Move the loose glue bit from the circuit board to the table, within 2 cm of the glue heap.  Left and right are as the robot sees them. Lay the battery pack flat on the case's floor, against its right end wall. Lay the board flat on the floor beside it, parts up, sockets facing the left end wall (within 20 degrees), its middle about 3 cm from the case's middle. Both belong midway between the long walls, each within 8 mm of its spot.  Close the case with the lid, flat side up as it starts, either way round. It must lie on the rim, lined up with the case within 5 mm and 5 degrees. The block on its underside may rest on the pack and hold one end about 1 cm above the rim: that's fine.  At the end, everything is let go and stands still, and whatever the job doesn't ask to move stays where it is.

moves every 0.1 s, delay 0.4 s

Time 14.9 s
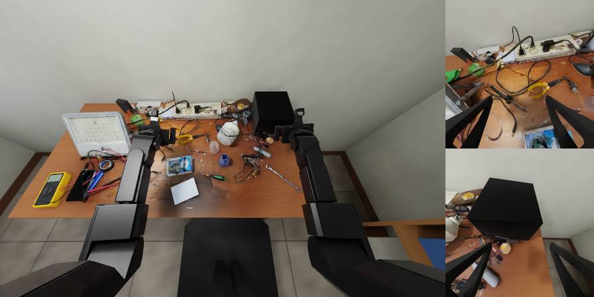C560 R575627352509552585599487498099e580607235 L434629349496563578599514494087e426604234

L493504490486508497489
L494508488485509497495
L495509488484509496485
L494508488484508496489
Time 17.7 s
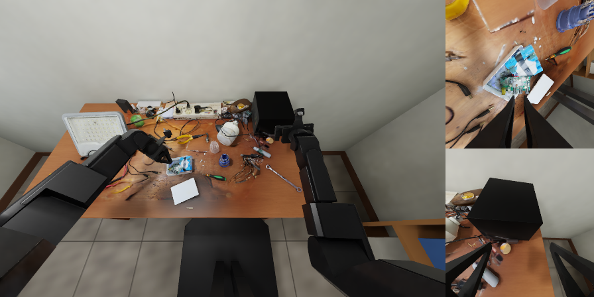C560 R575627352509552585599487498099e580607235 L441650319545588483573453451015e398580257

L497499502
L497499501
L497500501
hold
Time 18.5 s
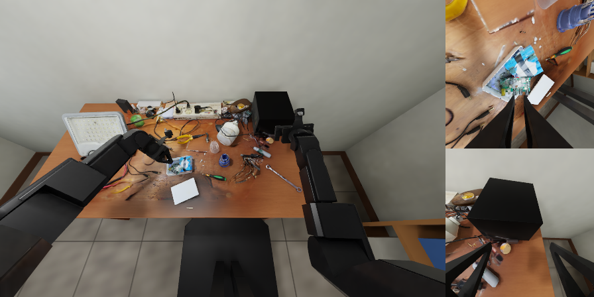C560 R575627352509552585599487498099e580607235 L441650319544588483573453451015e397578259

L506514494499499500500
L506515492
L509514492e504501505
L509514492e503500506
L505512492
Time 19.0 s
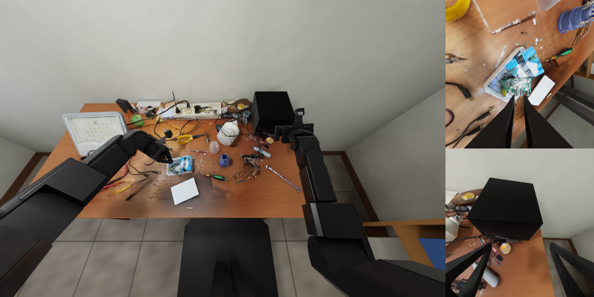C560 R575627352509552585599487498099e580607235 L441651319544588484574454451015e397578259

L503507499
L504506500500501500500
L505505499
L507505498
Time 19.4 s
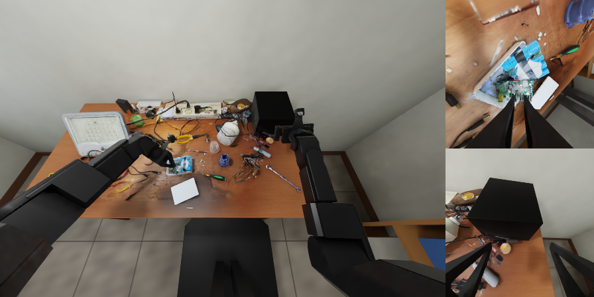C560 R575627352509552585599487498099e580607235 L443656316544588482574454452015e398578260

L508506498
L507506497
L507504497
L505503497e501499503
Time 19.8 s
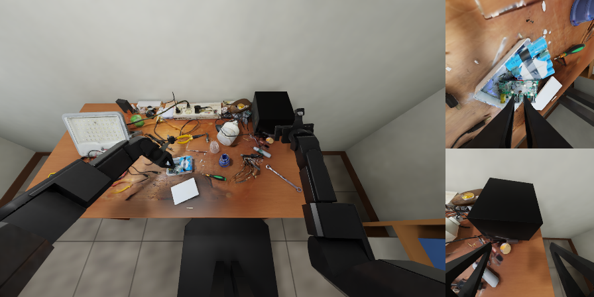C560 R575627352509552585599487498099e580607235 L442658316543588482575454452015e398578260

L504503498
L503501498
hold
hold
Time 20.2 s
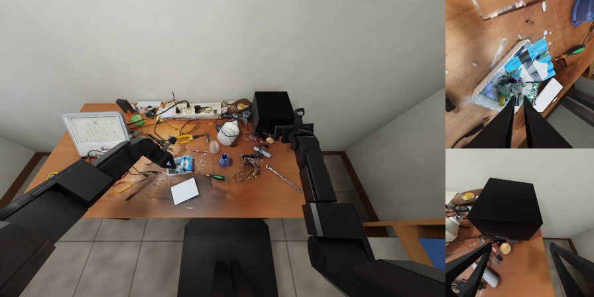C560 R575627352509552585599487498099e580607235 L443659316543588483575454452015e399579261

hold
L502499503500499499500
L502499505500497499500
L501499505
L502499503
L503499503
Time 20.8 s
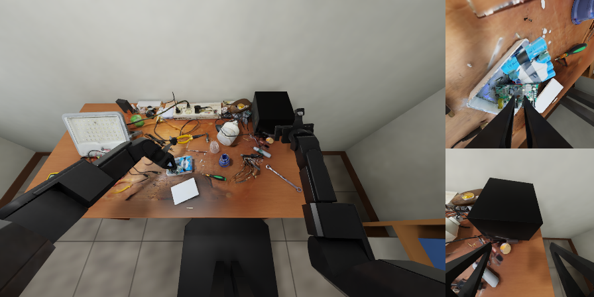C560 R575627352509552585599487498099e580607235 L444660315543588482574454451015e399579261

L503499503
L502499503
L501499502
hold
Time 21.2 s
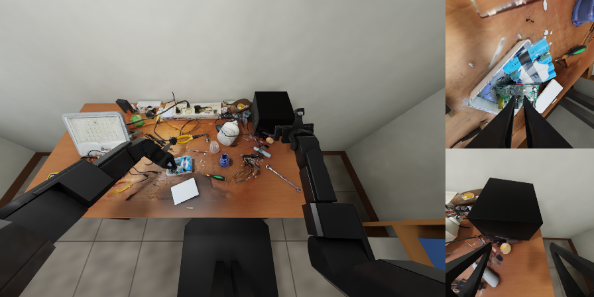C560 R575627352509552585599487498099e580607235 L443660316544588482575453453015e399579261

hold
hold
L501502499
L502503497500501500500
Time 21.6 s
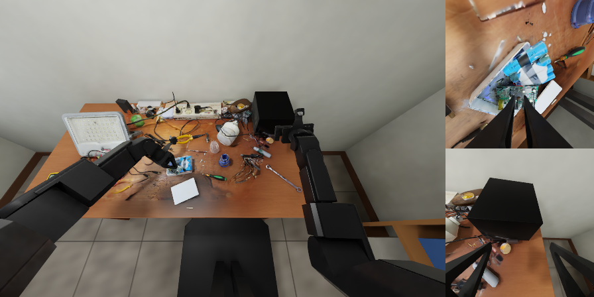C560 R575627352509552585599487498099e580607235 L444660316544588482575453453015e399579262

L502504496
L501505496
L500504496
L499504496
L499503496
L499503496
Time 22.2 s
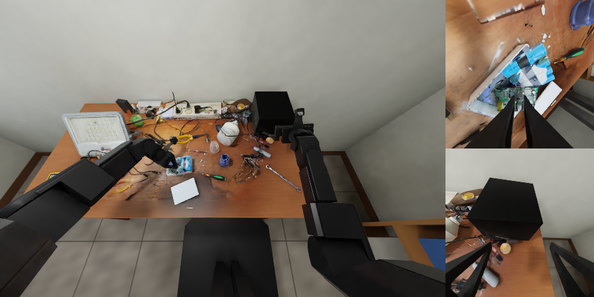C560 R575627352509552585599487498099e580607235 L445660317545588483575453453015e400579262

L499503496
L499503496
L500502497
L500501498
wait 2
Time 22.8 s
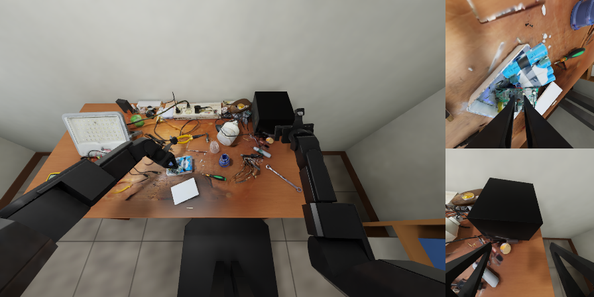C560 R575627352509552585599487498099e580607235 L445660317545588483575453453015e400579262

hold
L500500498
hold
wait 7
L501500500500500501495
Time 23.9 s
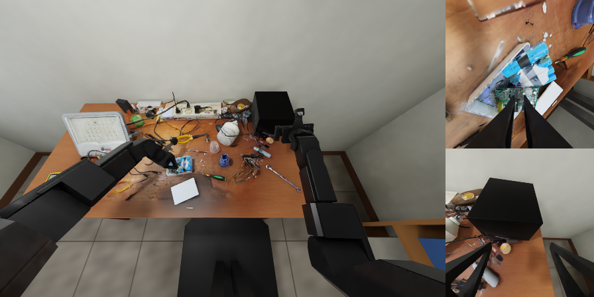C560 R575627352509552585599487498099e580607235 L445661316544588483575453453015e400579262

L501500500500500501495
L501499500500501500495
L501500500500500500495
L500500500500500500495
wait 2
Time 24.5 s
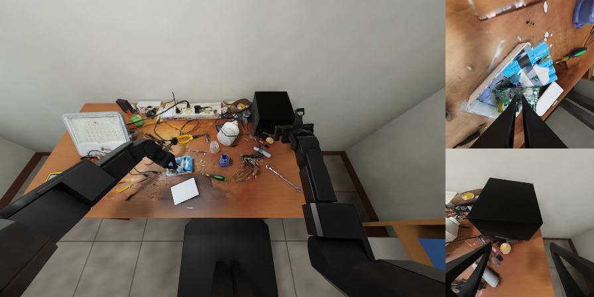C560 R575627352509552585599487498099e580607235 L445661316544588483575454453009e400579262

hold
L500500501500500500507
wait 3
L497495503
L494491506501499500500
L498484507503499500500
L502477506504500500500
L517473507506501501500
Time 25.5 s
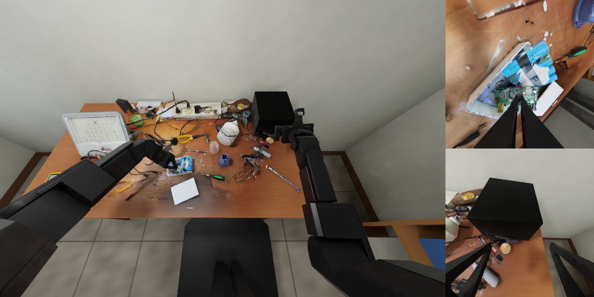C560 R575627352509552585599487498099e580607235 L445661316543588482575454453005e400579262

L529476507507500502500
L538477505508502502500
L526483503505502500500
L531490506504500502500
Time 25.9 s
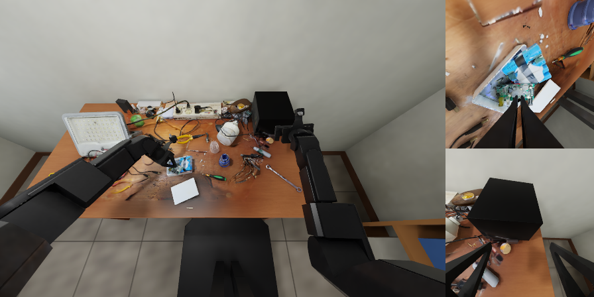C560 R575627352509552585599487498099e580607235 L445656317542590485576456453005e398578261

L533496510504495508500
L542494509505497506500e520510513
L548494508505499506500e524510517
L540497511505497510500
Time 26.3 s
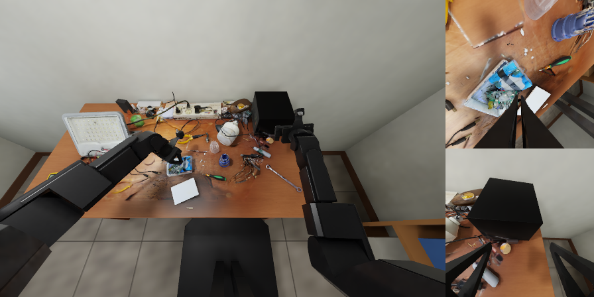C560 R575627352509552585599487498099e580607235 L453650319537593491579464450005e399579260

L541493515506497507500
L536499513505497508500
L523505513503496510500
L516507512502496509500e523500521
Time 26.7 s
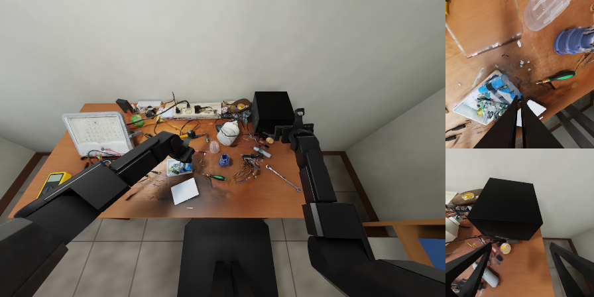C560 R575627352509552585599487498099e580607235 L464652321523597497587478456005e406583263

L506505510501497505500e512496516
L497506509501498503500
L493507509501497502500
L493508508501497503500
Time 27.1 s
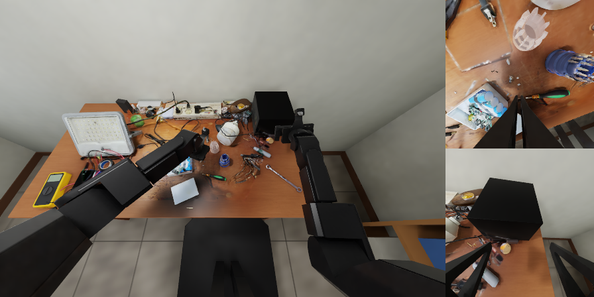C560 R575627352509552585599487498099e580607235 L477653325510599504591492460005e417587269

L497506508501498502500
L498505509501498502500
L497505509501498502500
L496505510502498502500
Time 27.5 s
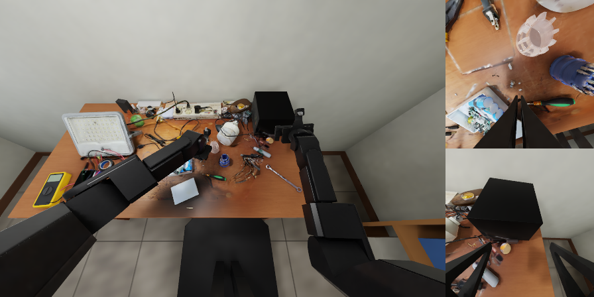C560 R575627352509552585599487498099e580607235 L476656327506600505592496462005e419587272

L497503508e502495508
L498501506e501495508
L498498506
L497498506
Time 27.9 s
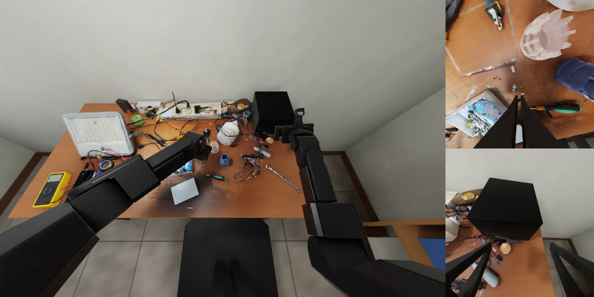C560 R575627352509552585599487498099e580607235 L475659328504600506593499463005e421587273

L496498505
L496498505
L497498505
L499499503
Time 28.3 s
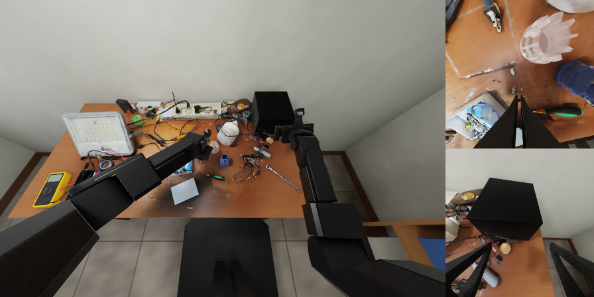C560 R575627352509552585599487498099e580607235 L476659329504600507593499463005e421587274

hold
hold
hold
L500505503499498500500
L500510506499496500500
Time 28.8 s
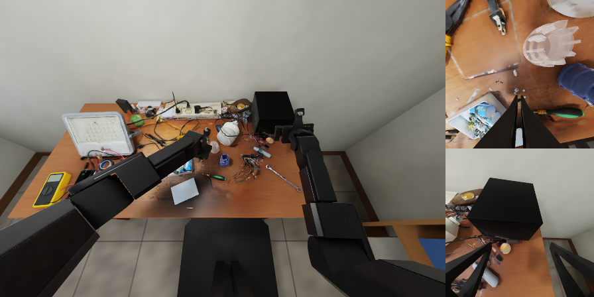C560 R575627352509552585599487498099e580607235 L475659330503600507593500464005e421586275

L501509504499496500500
L504507502
L504506503
L502507503
L503505503
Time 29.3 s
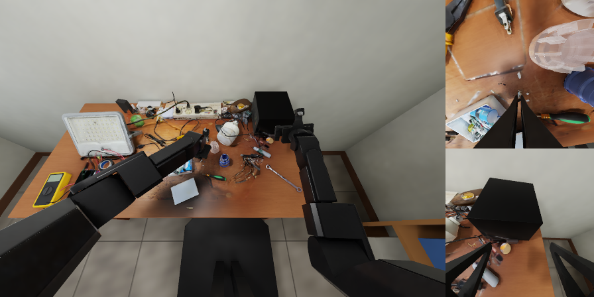C560 R575627352509552585599487498099e580607235 L474662331501600507594501467005e422586275

L504504503
L505505503
L505505503501500498500
L505502502
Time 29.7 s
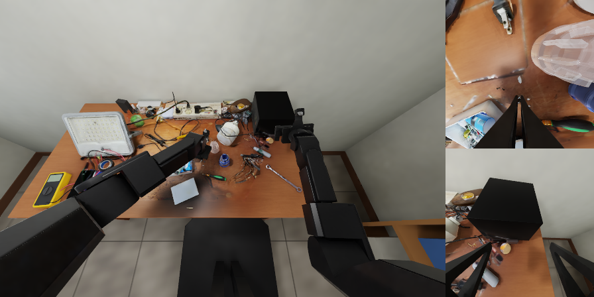C560 R575627352509552585599487498099e580607235 L474664332501600507595501468005e424587276

L503500500
L504500499
L504500499
L504500499
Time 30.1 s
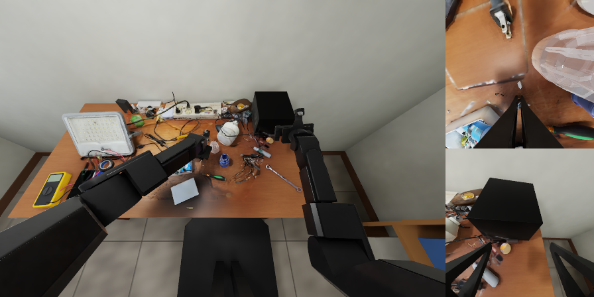C560 R575627352509552585599487498099e580607235 L474666333502600508595501468005e426587276

L503500499
L502500499
hold
hold
L501500499499500500514
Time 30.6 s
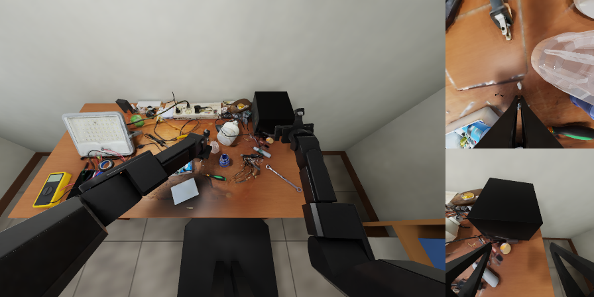C560 R575627352509552585599487498099e580607235 L475666333502600508595500468005e426587276

L501500500500500500509
L500501500500500500505
hold
hold
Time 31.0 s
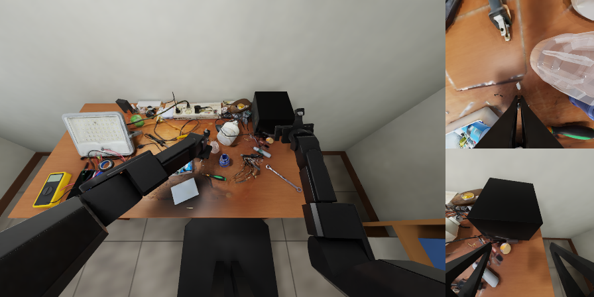C560 R575627352509552585599487498099e580607235 L475666333503600508595500468007e426587277

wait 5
L499495501
L498491501
L500482503502501500500
L503474505503502499500
L498474504503506499500
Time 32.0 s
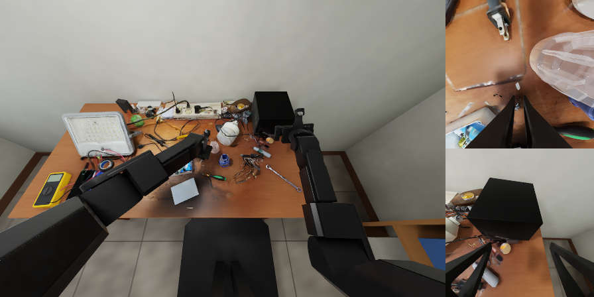C560 R575627352509552585599487498099e580607235 L475666333503600507595500468015e426587277

L492477504503510499500
L491479504503514498500
L495480504504517497500
L497482502504519497505
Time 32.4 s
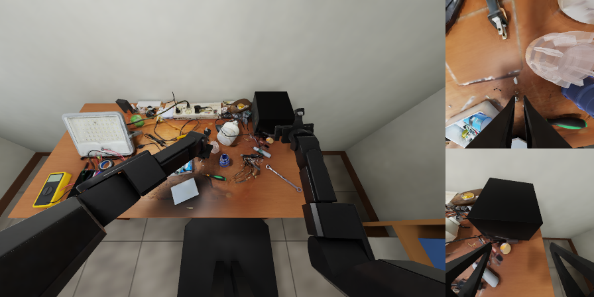C560 R575627352509552585599487498099e580607235 L476662332503600506594499467015e424586276

L497484500503519496505
L492487499502518497500
L487489498502518497500
L485492496502518497507
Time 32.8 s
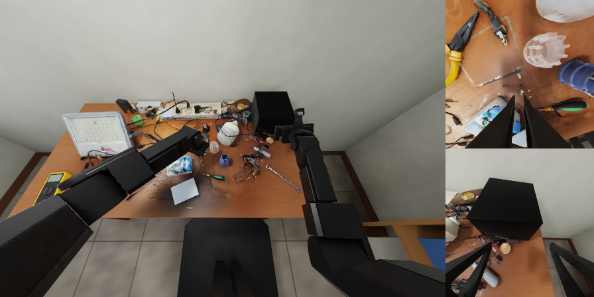C560 R575627352509552585599487498099e580607235 L474656333509599508586497449015e417582277

L481494495502517498507
L479496494501517498505
L477498494501517498500
L474500495501517498507
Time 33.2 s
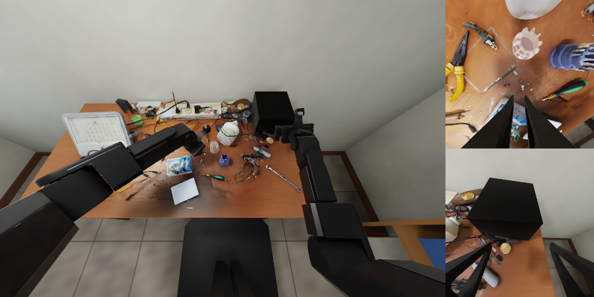C560 R575627352509552585599487498099e580607235 L472652332518598507569493428020e411577277

L472501494501517499507
L472500495502516499510
L473499495502516499507
L474499494501517499500
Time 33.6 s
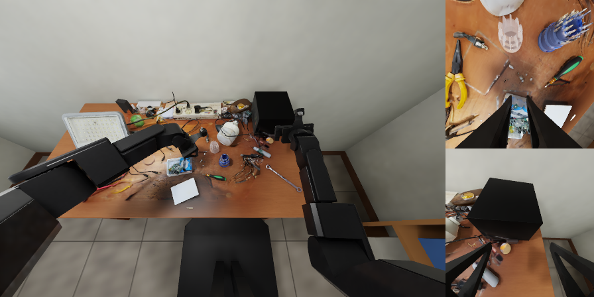C560 R575627352509552585599487498099e580607235 L467650329527596503547490412026e405571278

L475499494501517498500
L475499495502517498507e493489502
L475499493502517498507e493490501
L478498492501516497500
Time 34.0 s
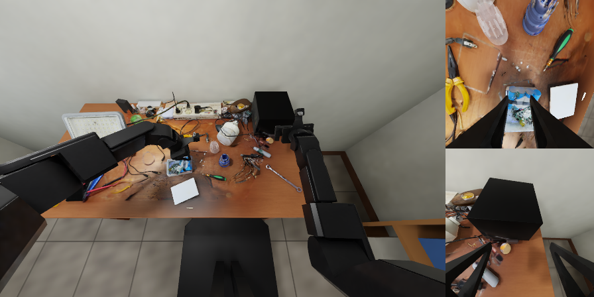C560 R575627352509552585599487498099e580607235 L460650326533595498522490403037e401566279

L479495494502518497500
L478496492502519498507
L478498487501519498507
L478499485500520498500
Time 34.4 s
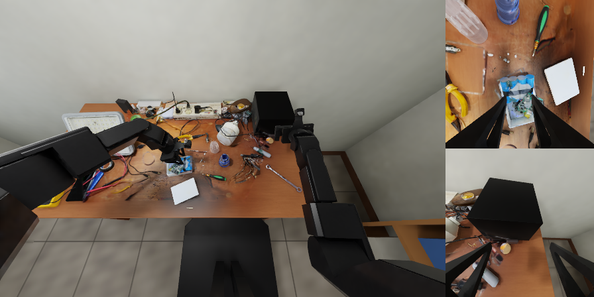C560 R575627352509552585599487498099e580607235 L454650322537592490495492400043e399562280

L482497487501519498500
L489497492501513499500
L494502492501509498507
L497507493501509497507
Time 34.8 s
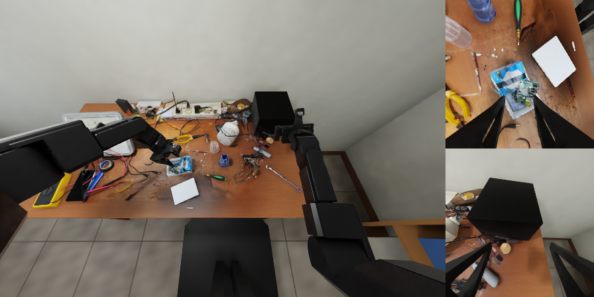C560 R575627352509552585599487498099e580607235 L446650319539590482469495405049e397557282

L497508491500508498500
L497505496500505500500
L498504499
L499505501502502501500
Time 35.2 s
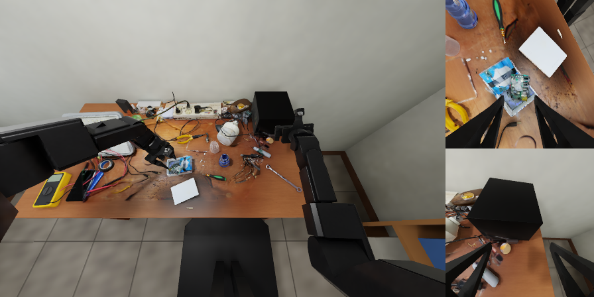C560 R575627352509552585599487498099e580607235 L442650316540589477453498412053e397553284

L502507500502502500500
L502509497
L501507497500502500500
L499506495
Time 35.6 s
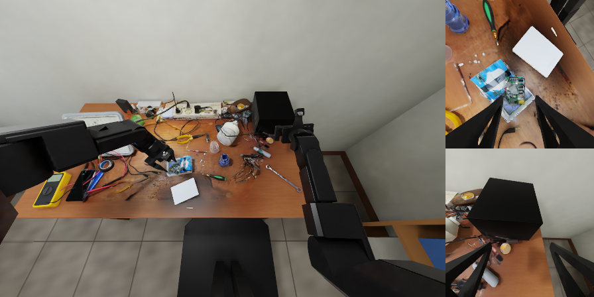C560 R575627352509552585599487498099e580607235 L442652314540588475449499414055e398553285

L497505494
L497505494
L497504494
L497505494
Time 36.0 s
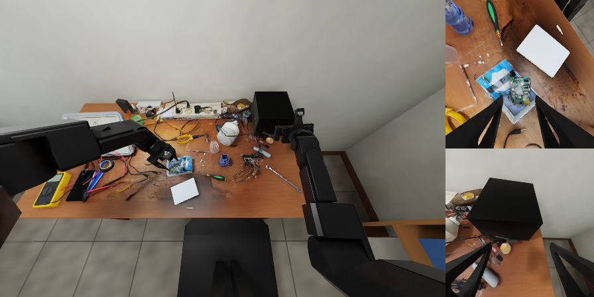C560 R575627352509552585599487498099e580607235 L444653316542588477448502415055e399554285

L498503495
L499502498
hold
hold
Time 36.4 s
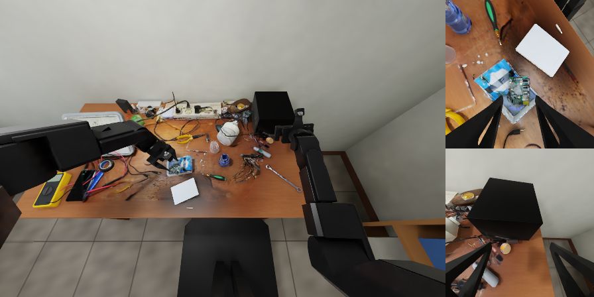C560 R575627352509552585599487498099e580607235 L443653315541588477448502415055e399554285

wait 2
L503504500500499501500
L506507500499498501500
L507505500
L507505500499498499500
L504505501500497500500
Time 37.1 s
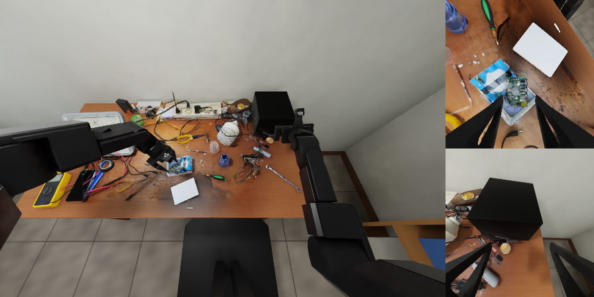C560 R575627352509552585599487498099e580607235 L443654315540588476447501415055e399554285

L504506500499497500500
L506504501
L506503503
L505504501501499500500
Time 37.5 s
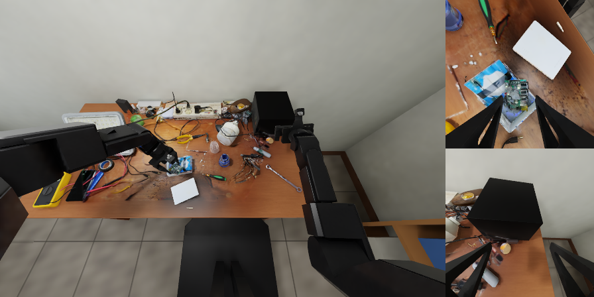C560 R575627352509552585599487498099e580607235 L444657314539589476448499414055e401556286

L504505500
L505502500
L504499502
L503498503500499499495
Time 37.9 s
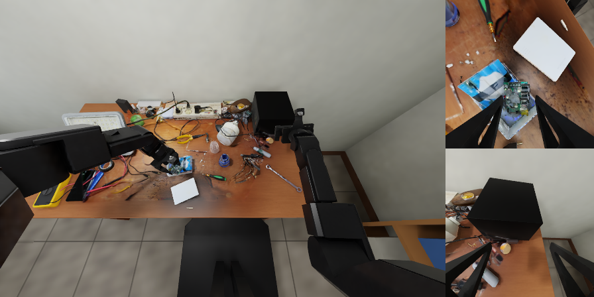C560 R575627352509552585599487498099e580607235 L445660314538589476449498414055e402558286

L503498503500499499495
L503498503501499499490
L503499503501499499490
L503499501500500499490
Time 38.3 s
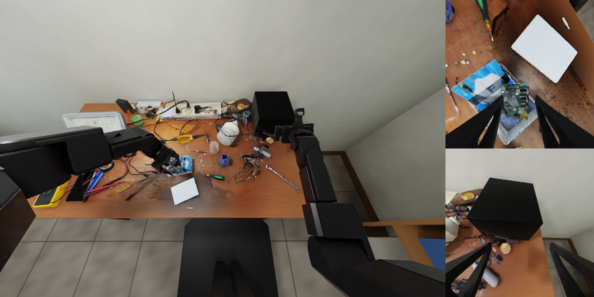C560 R575627352509552585599487498099e580607235 L445661313538589476449498414055e403559286

L501500500500500500492
L501500500500500500495
L501500499500500500495
L501500500500500500505
